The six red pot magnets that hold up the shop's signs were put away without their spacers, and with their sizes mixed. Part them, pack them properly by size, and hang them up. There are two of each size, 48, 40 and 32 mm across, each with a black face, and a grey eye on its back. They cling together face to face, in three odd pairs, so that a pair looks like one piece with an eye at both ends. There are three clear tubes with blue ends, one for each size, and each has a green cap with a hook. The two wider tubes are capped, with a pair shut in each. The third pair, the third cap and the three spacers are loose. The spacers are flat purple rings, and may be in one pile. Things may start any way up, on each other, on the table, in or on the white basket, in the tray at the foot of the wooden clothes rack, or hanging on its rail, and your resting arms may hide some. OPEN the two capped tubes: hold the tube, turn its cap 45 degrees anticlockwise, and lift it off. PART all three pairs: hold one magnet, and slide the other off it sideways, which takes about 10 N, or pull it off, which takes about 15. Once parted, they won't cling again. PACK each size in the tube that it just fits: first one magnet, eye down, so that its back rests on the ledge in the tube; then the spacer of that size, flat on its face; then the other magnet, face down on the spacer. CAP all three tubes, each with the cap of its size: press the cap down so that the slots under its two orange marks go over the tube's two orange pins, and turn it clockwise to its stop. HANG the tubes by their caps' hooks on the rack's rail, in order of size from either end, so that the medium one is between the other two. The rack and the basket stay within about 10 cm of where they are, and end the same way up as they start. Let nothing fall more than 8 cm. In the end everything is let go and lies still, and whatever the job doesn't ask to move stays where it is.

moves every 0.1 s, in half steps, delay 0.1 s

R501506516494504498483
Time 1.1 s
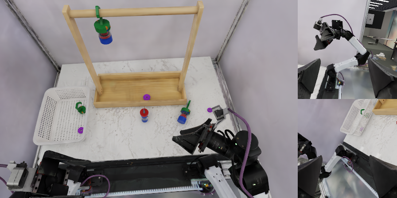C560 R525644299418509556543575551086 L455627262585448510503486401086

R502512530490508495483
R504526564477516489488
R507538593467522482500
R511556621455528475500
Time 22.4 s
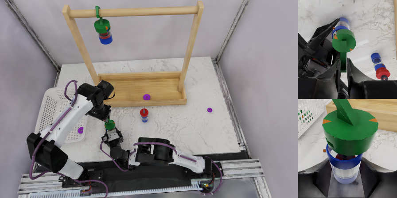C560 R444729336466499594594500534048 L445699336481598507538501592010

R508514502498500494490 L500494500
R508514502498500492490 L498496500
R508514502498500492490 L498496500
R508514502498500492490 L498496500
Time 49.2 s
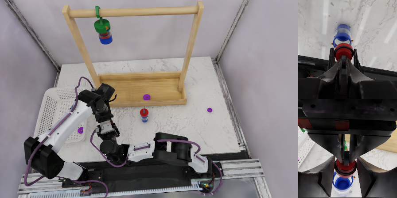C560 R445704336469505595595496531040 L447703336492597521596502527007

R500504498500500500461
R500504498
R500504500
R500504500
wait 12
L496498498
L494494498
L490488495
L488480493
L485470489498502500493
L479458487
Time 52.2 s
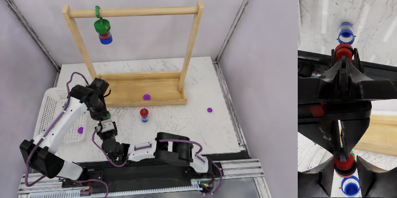C560 R443696336467498594594509533040 L443694336494598521596500528007

R516562501496504470490 L481462485
R516564501496504468490 L481464487
R516566501496504468490 L483466487
R516566501496506466490 L483466487
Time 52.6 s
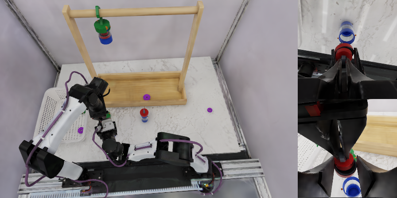C560 R443696336466498594594510534040 L443694336494598521596500528007

R516566501496506466490 L483468487
R516568501496506466490 L483468487
R518570501496506466490 L485472487
R520576501496506464490 L487476487
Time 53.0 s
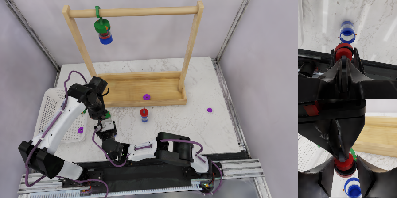C560 R442694336466497594593512534040 L442692336494598521596500527007

R520578503496506462490 L491484489
R518552503498506474490 L490510493496498506493
R508504504500504494490 L500536506490498505493
R500470504501502510490 L507544514488498503493
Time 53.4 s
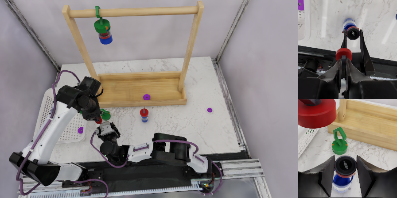C560 R446709335468508595594490532040 L440684332494596526596499527007

R496462504501502514490 L507538514490498503493
R494464504501500514490 L507526512
R494464504501500514490 L507510510
R494464502501500514490 L506500506504500496493
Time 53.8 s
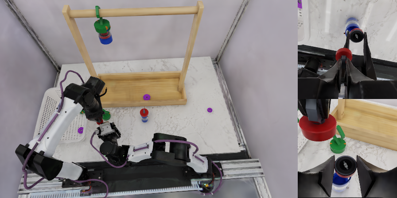C560 R446709335469508595594490532040 L440690334491598520596503527007

R494466502501500514490 L504498502
R494470502501500512490 L502496500
R494478500502500508490 L502496498
R494490500 L500496496
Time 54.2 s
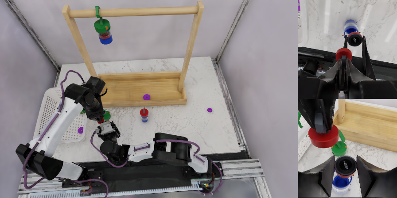C560 R446706336469505595595494531040 L440690335492597521596502527007

R496496500 L500496496
L500496496
L500496496
R498504500 L500496496
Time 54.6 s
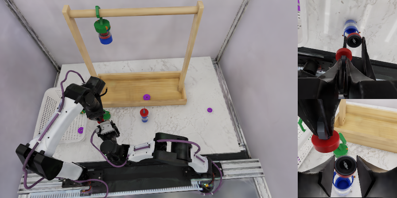C560 R445705336469505595595496531040 L440690335492597521596502527007

R500504500 L500496496
R500506500 L502498498
R500508500
R500508500
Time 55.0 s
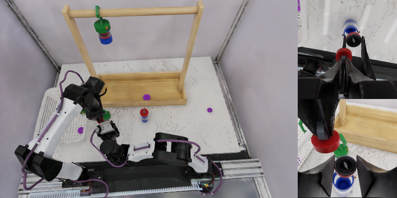C560 R445704336469505595595496531040 L441689334493597522596501527007

R500506500
R500506500
R500506500 L491508512500498502493
R500506500 L483514523
R500506500 L468532534498500502493
R500506500 L457552544492504504493
R500506500 L456576537480516501493
R500506500 L460588532470526498493
